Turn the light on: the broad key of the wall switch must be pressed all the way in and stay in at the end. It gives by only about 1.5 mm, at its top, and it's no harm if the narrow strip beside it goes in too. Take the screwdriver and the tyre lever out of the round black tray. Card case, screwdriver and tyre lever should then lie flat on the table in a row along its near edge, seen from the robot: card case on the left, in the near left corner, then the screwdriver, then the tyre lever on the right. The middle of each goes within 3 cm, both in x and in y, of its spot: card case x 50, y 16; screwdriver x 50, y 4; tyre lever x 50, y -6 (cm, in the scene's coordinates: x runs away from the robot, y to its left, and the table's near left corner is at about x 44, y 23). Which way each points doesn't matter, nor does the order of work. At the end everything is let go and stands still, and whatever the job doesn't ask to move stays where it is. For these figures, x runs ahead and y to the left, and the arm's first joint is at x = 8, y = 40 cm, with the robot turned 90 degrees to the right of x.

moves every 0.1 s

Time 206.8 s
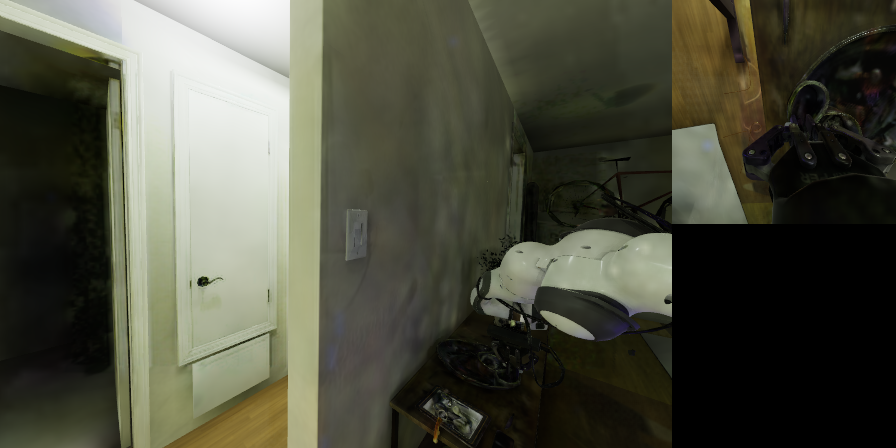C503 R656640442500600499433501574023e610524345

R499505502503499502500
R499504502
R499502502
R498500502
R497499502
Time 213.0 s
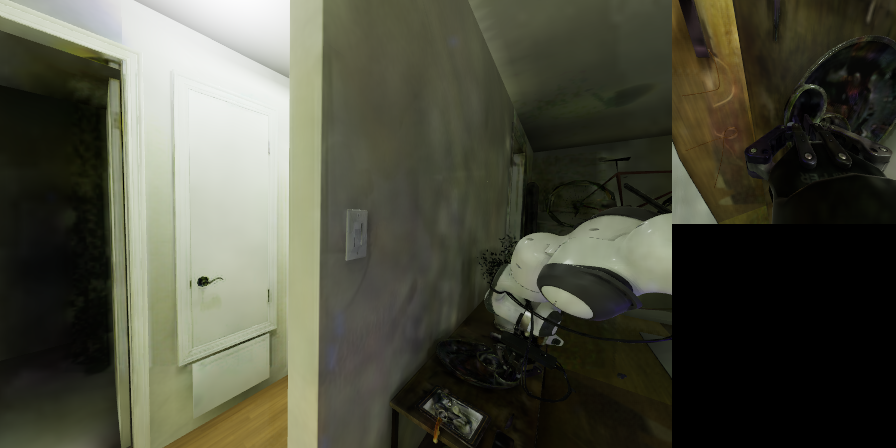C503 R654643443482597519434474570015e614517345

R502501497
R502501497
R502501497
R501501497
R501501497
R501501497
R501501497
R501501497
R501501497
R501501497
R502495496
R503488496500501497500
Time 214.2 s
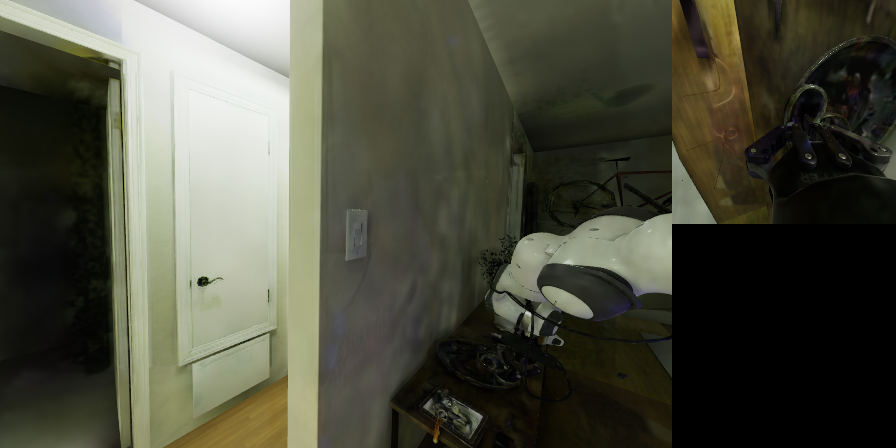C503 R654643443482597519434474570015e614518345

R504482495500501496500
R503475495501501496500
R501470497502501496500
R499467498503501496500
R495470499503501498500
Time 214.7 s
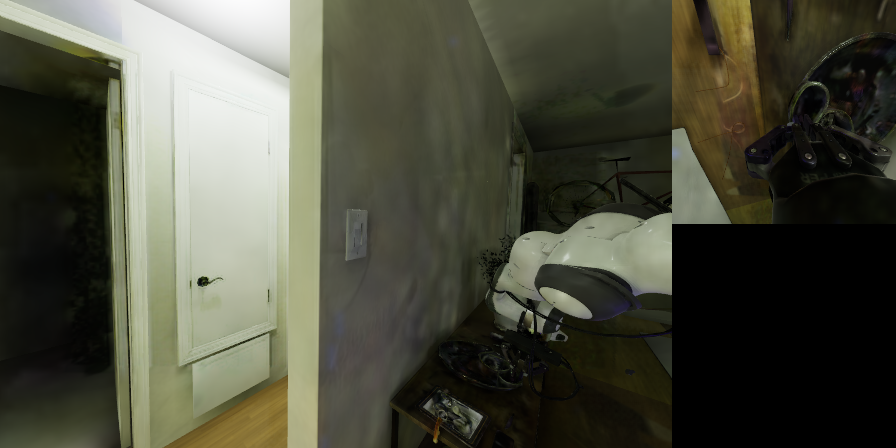C503 R659639440488598516433480571015e611516344

R491474502504501500500
R489478504504501501500
R490481505504501502500
R490482506504501502500
R490482507504500502500
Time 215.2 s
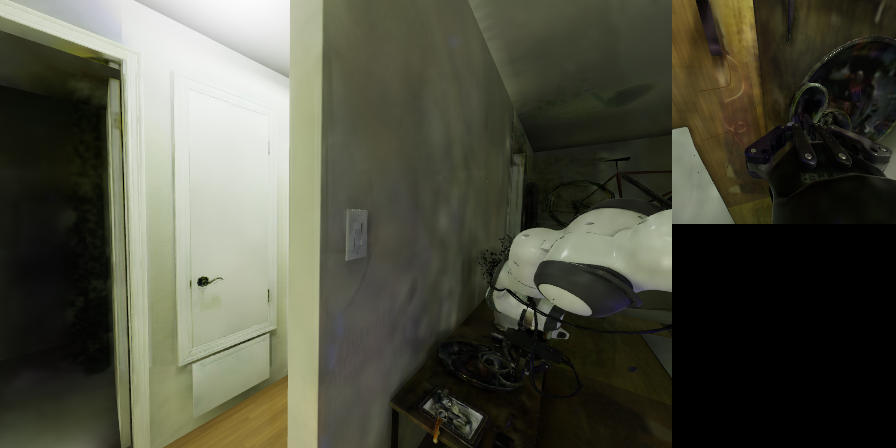C503 R658637439489598517433480571015e610514343

R490483507504500501500
R492487505503500501500
R495494502
hold
R501504500
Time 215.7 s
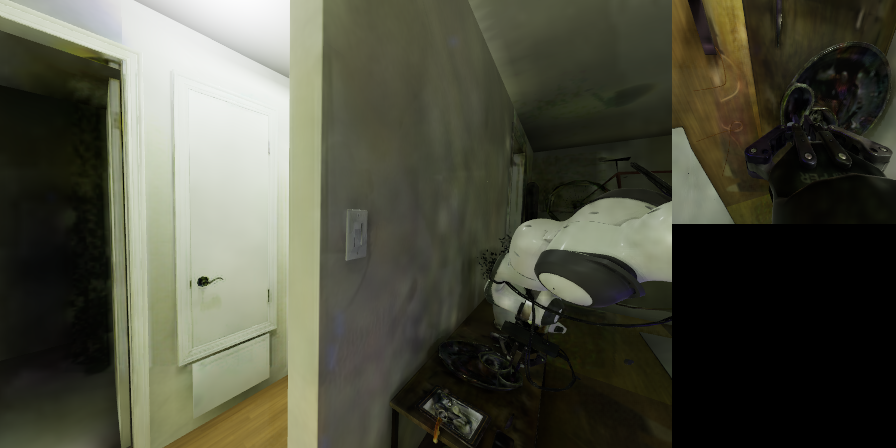C503 R656632441488597520434477571015e609510342

R502505500
R502503501
R502502502
R502501503
R502501503
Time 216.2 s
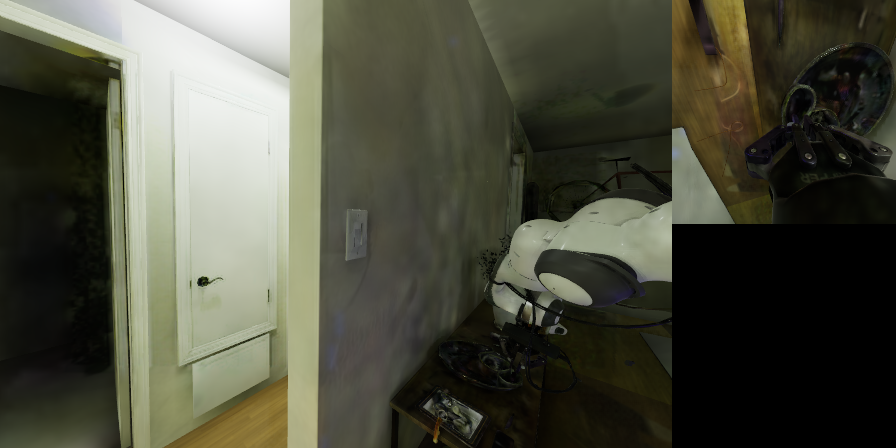C503 R656633440488597519433478571015e609510342

R501501503
R500501503
R499501503
R499501503
R500501503
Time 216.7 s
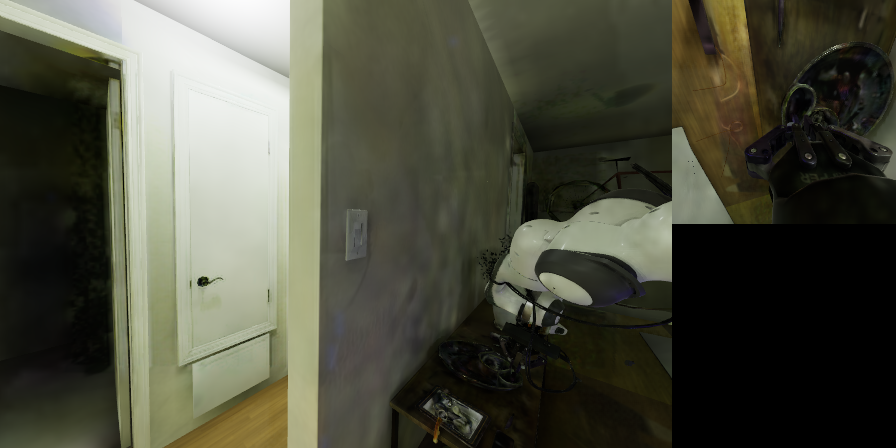C503 R656633441488597520433477571015e610510342

R500501502
hold
hold
R501502500
R501502499
hold
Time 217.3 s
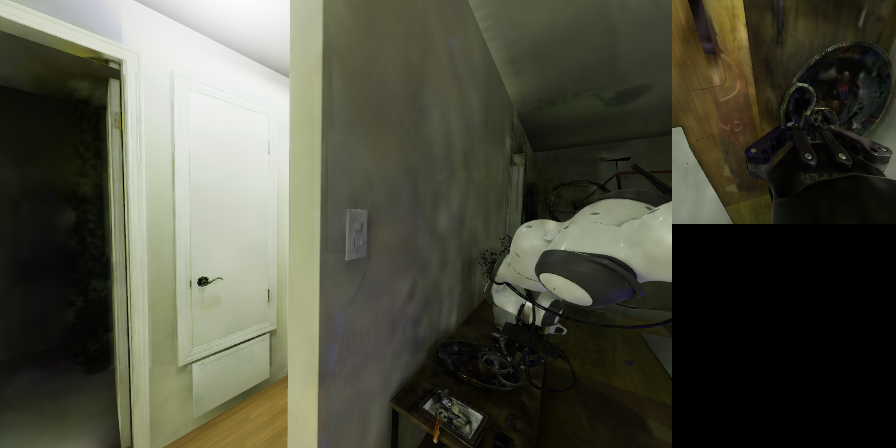C503 R656633441488597520433477571015e610511342

hold
hold
hold
hold
R506499508500500495511
R511498517499500489511
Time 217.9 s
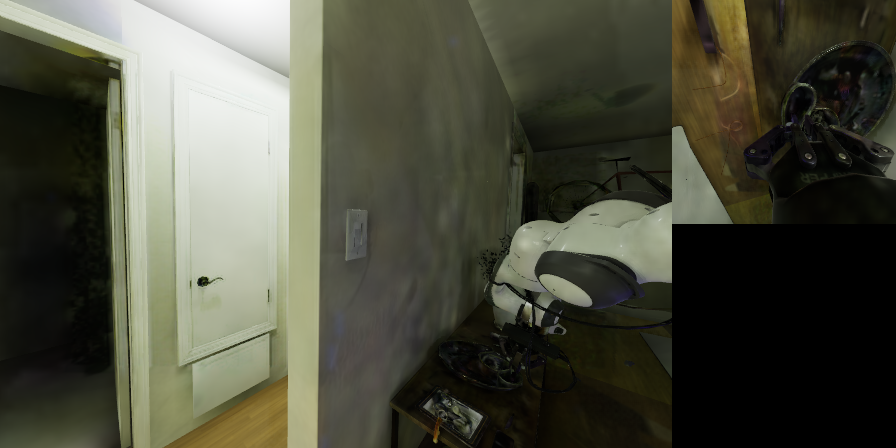C503 R657633442489598519432479570023e610512342

R516498523498500485522
R516499525498501484514
R514501522499501485513
R512502518499501487500
R511501515500501489510
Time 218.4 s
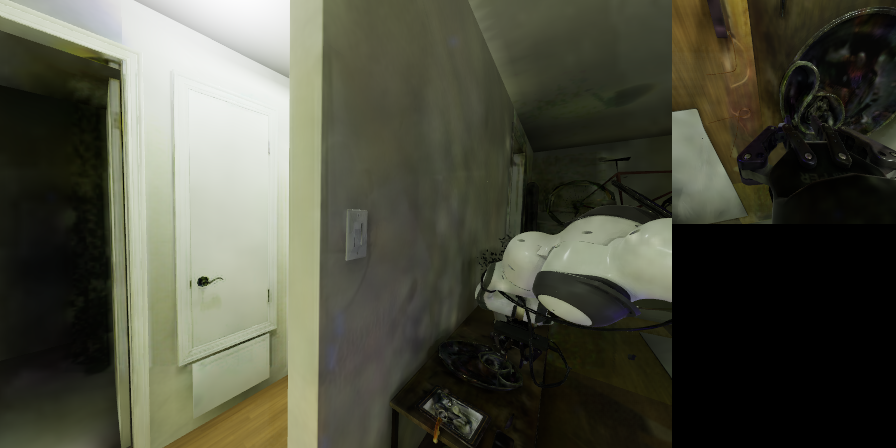C503 R661633448502599517429490570041e609518343

R510500514500501490510
R509498513500501491507
R508497512500501491500
R508497512500501492500
R507497510500501493500
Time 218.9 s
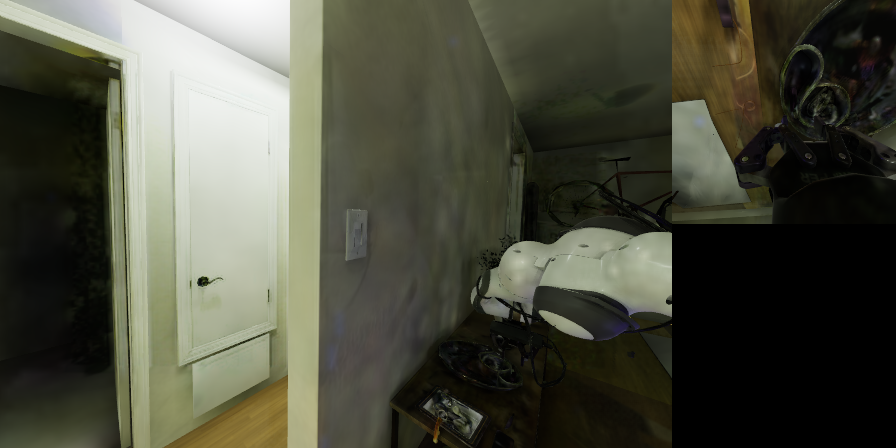C503 R664633452511598516428497570051e609523344

R505497507500501495500
R503497505500501496500
R502497503500501497500
R501496502
R501496501
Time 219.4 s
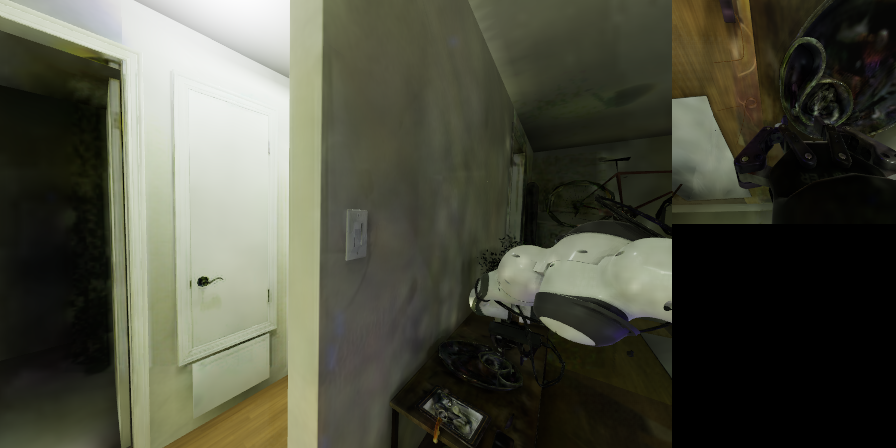C503 R665634453514598516428499569051e609525344

R501496501
R500496500
R499498500
hold
hold
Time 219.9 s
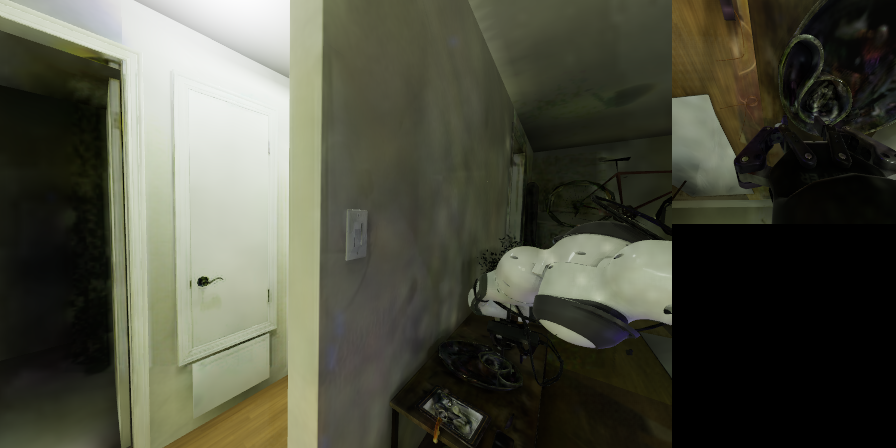C503 R665633454516597516429500570051e608526344

R500500498
hold
hold
hold
hold
hold
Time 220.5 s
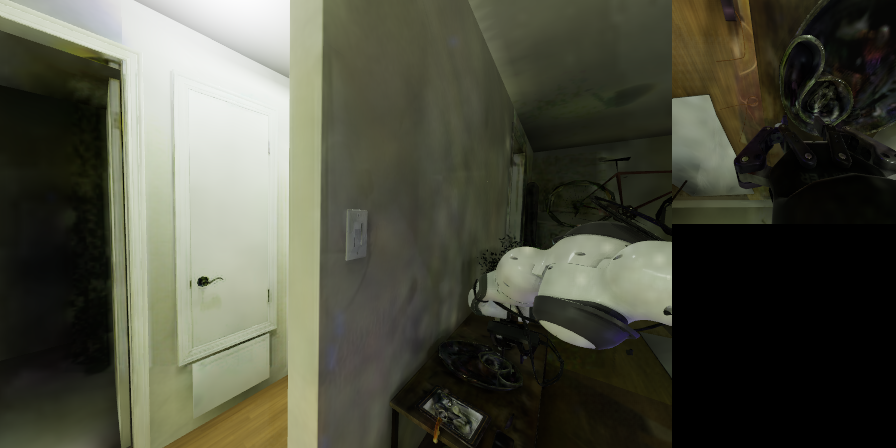C503 R665633454516597516429501570051e608526344

R499500499499495500500
R499500498497490499500
R499500497495483498500
R498500497494478497500
R497499497493474497500
R496499497493473497500
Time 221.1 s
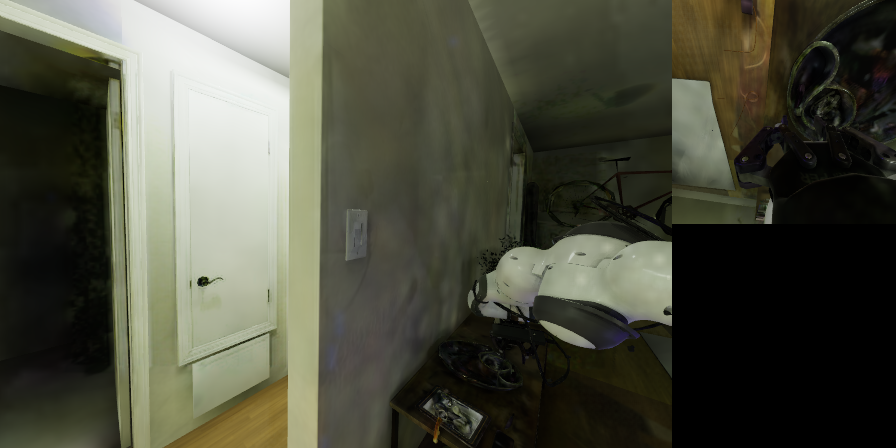C503 R665633452518598512416509554051e608526344

R496499497493473497500
R495499497493473497500
R494499497492472498505
R493499497492472498505
R492499497492472498500
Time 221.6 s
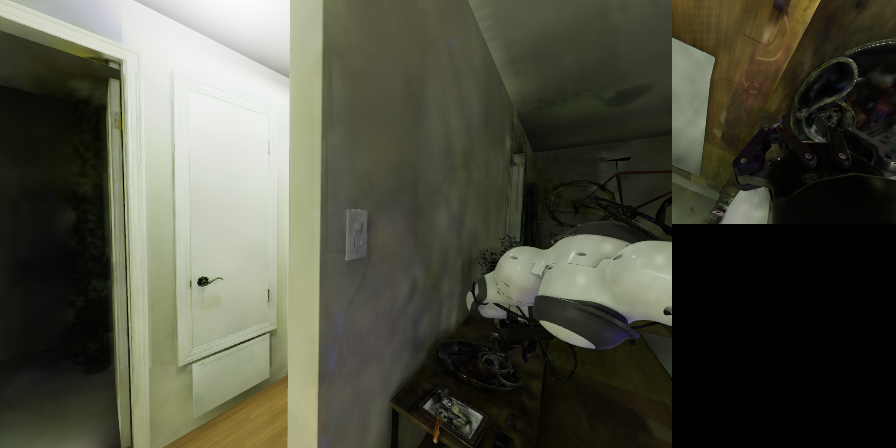C503 R666633450521597508405519523056e608526344

R492500497492472499500
R491500497492472499500
R491500497492472499500
R490499497493472499500
R490499497493473499500
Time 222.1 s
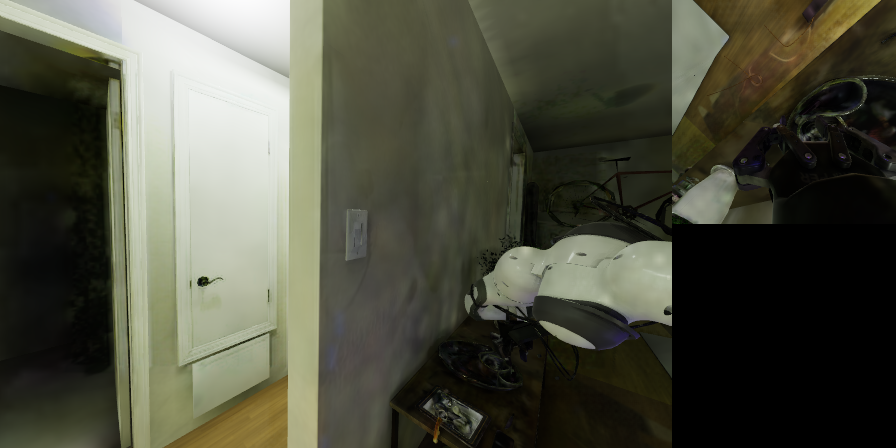C503 R666634449525597505404525489056e608526344

R489498497493473499500
R490498497492473499500
R490498496492472499505
R490498496492472500505
R490498496493472500505
